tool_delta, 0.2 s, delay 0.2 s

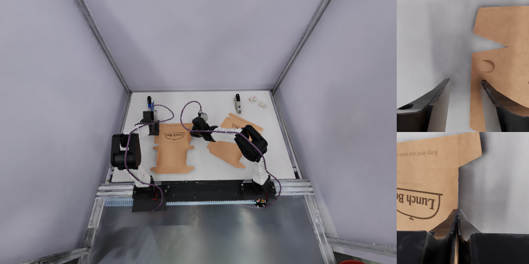R -46 914 507, -41 68 61, 86 50 3, 2. L -306 929 514, -14 84 53, 99 12 6, 36. Camera 951, 0 87 49, 100 0 0

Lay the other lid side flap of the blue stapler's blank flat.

R503511505519508513513 L489497502501495500499
